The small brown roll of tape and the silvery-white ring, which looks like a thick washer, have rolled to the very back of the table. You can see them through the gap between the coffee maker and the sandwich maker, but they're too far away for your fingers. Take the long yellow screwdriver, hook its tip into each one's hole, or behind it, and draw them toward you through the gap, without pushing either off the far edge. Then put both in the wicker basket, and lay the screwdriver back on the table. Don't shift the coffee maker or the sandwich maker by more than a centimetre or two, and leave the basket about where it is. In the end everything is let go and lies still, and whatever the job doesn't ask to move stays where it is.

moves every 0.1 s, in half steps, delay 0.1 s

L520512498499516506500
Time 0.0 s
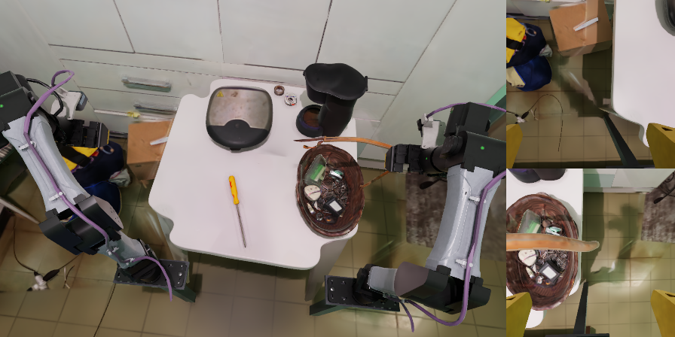C562 R604667345507590544599499488093 L394666364506590543600497491093

L542522498499532510500
L580542494498560522494
L610542491503584532494
L624540489508598539492
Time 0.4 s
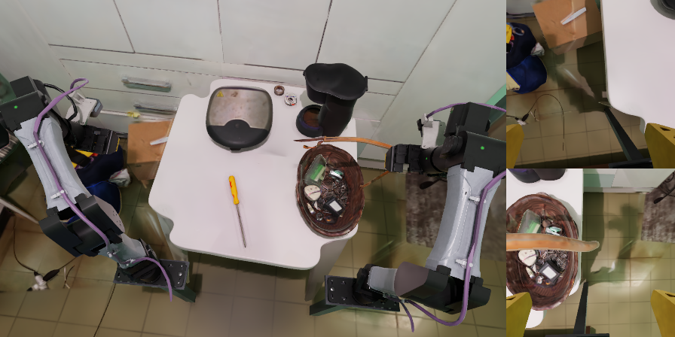C562 R604667345507590544599499488093 L402674364511592537597498474090

L620540492510602541495
L614546494510604541493
L612552496508604541495
L610554497508602541493
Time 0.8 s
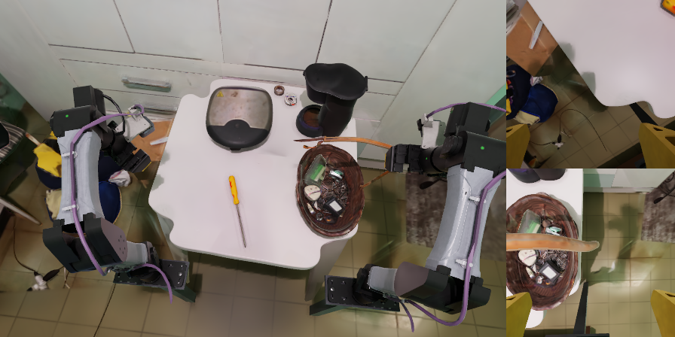C562 R604667345507590544599499488093 L425683362515595529568511428080

L610552497508602539495
L608550497510602539493
L606552499508600537495
L609560501506600538493
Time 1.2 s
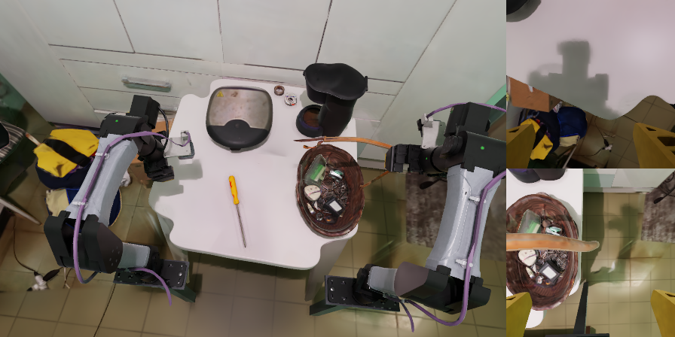C562 R604667345507590544599499488093 L446693360513597522517520403072

L609570503502600540500
L609572501502602540494
L609570501502602538500
L609570501502602538493
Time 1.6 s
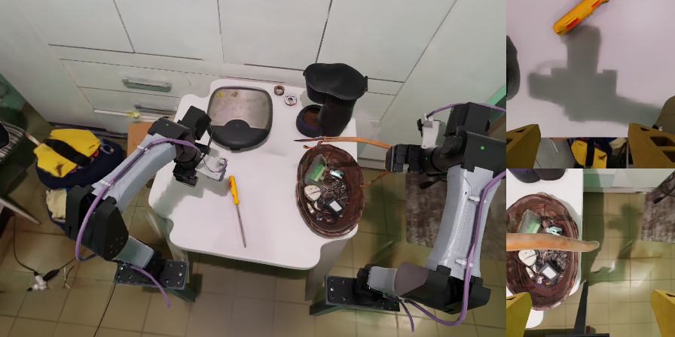C562 R604667345507590544599499488093 L466705359506599516461517409064

L609570505504602538495
L594578514505594532500
L576586520507586525500
L546574521506564519500
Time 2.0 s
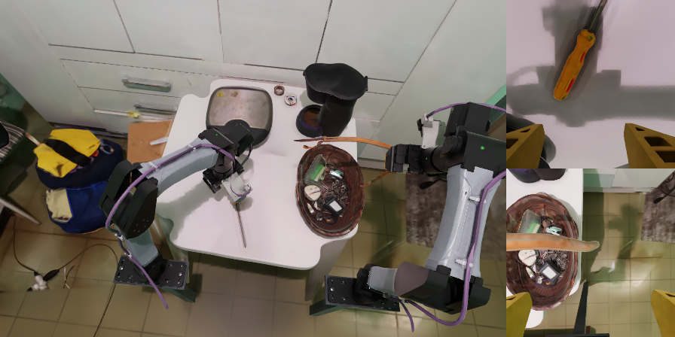C562 R604667345507590544599499488093 L484720357497599513420505440058

L528558519506546516500
L513532513505530510500
L503516506503518508500
L496508498501512508500
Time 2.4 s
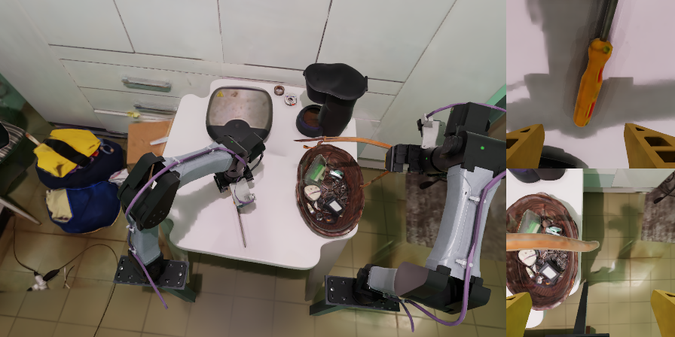C562 R604667345507590544599499488093 L489728360495599516409503458058

L491508493499508508500
L491510491497506508500
L489510489497506510500
L491508489497504508500
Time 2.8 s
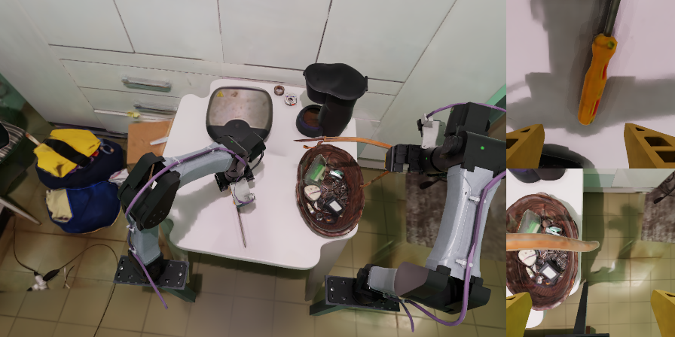C562 R604667345507590544599499488093 L490728361496598518408503460058

L491508491497502508500
L491506491497502506500
L491504493496500504500
L491500493
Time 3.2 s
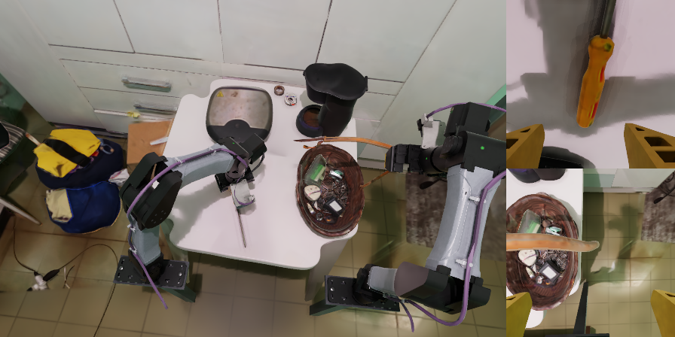C562 R604667345507590544599499488093 L489729361494598518408501462058

L493500495
L496500496
hold
hold
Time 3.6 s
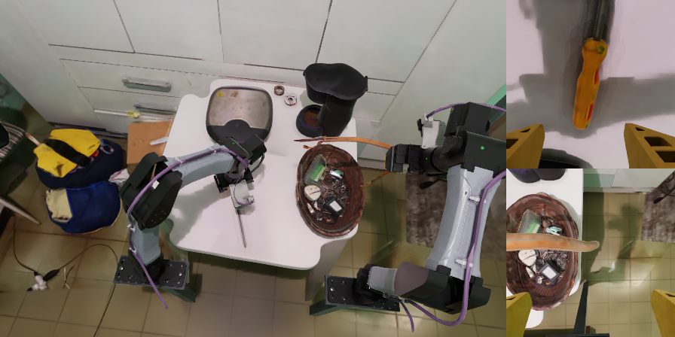C562 R604667345507590544599499488093 L489729360493598517407500462058

hold
hold
L500516498
L502532496
L504546496500502498495
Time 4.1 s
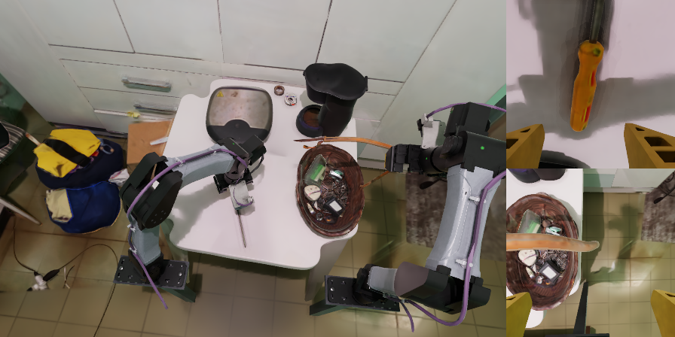C562 R604667345507590544599499488093 L487730359491598516407498462058

L515550505504502496495
L521550508507502493495
L525550511507502491500
L526538513509502489500
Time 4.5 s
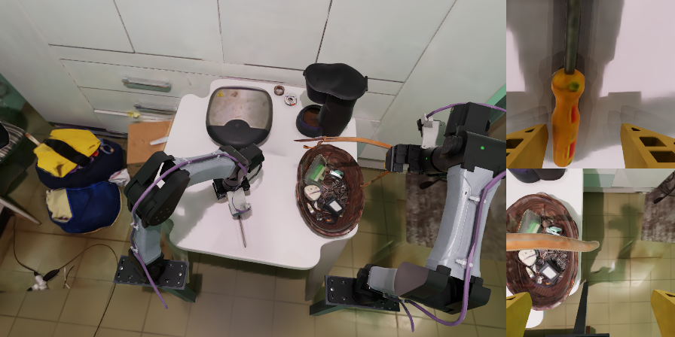C562 R604667345507590544599499488093 L486739356488598513407494463052

L524526516509500489500
L522516514509500491460
L520516514507500491460
L511514511505500493468
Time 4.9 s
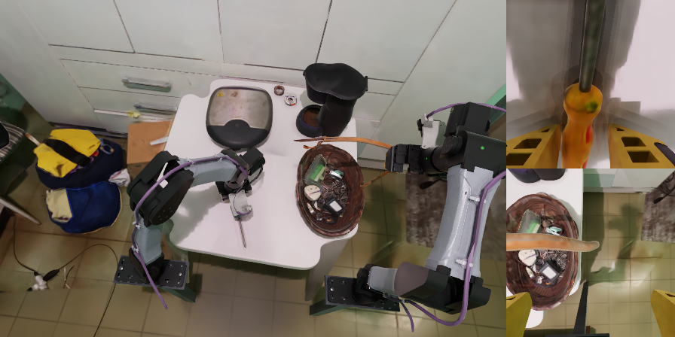C562 R604667345507590544599499488093 L488741357491598515407497464026

L505514506502498496481
L505514506502498496481
L507512505502498496481
L503496506502492496490
L497480506502486498490
L489464507502458498490
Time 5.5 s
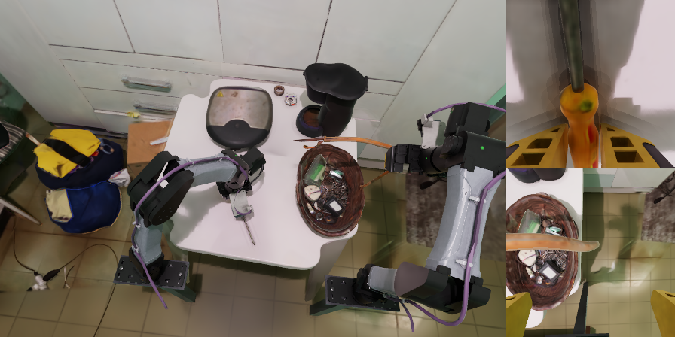C562 R604667345507590544599499488093 L488741357491598516407498464020

L481448506502430498490
L479448510504400498490
L480454518510380495490
L476468517510368497490
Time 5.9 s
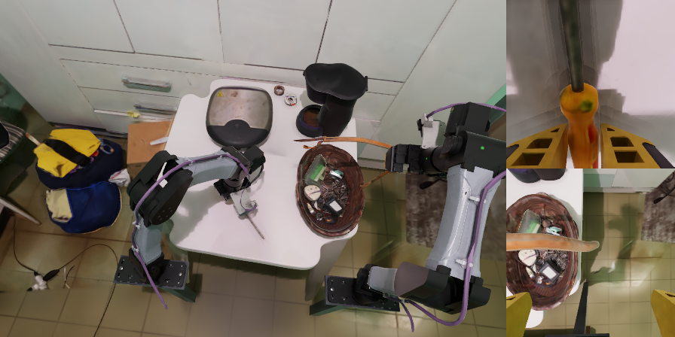C562 R604667345507590544599499488093 L485738356486598511422496438020

L471480513506362499490
L473486511504360500490
L475488509504358500490
L479490506506358497490
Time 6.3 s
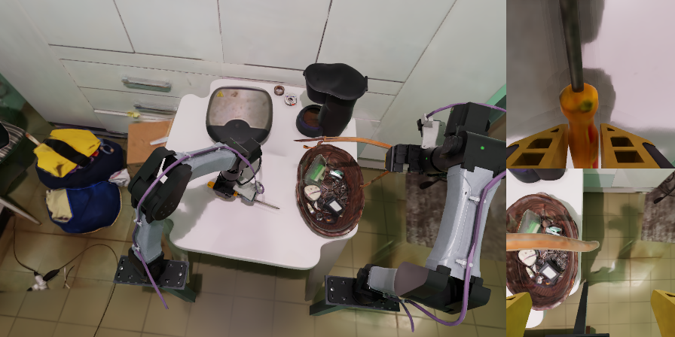C562 R604667345507590544599499488093 L480736358479598503474497404020

L484492504504358496490
L494512503503388494490
L504530504501418494490
L512532503501448492490
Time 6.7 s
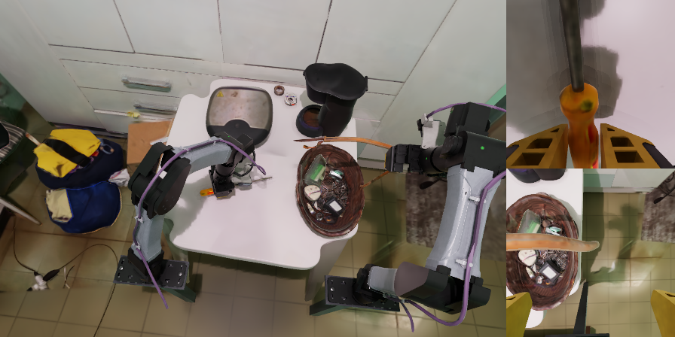C562 R604667345507590544599499488093 L475737358478597493532500405020

L517532504501466492490
L515520509503478492531
L511514511503484492531
L509510509503488492525
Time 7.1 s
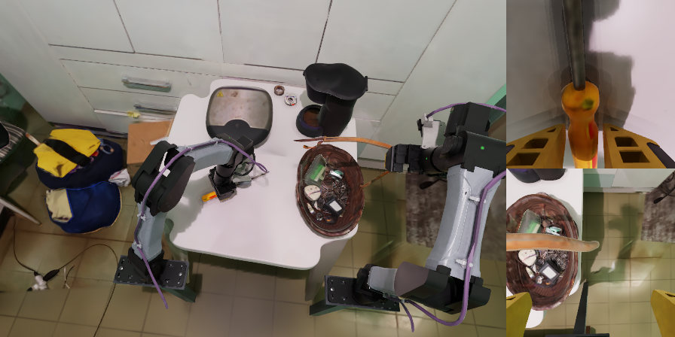C562 R604667345507590544599499488093 L475741357479597489545500411037

L511508511503490492500
L513506513503490492500
L513504513503492492500
L514484515508492481500
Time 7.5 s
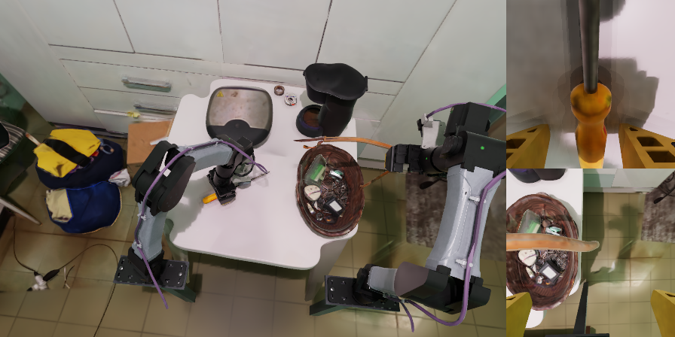C562 R604667345507590544599499488093 L475741357479597489547500412050

L514464515513494472500
L513442513525496451506
L516420514536498436506
L520426518546502423500
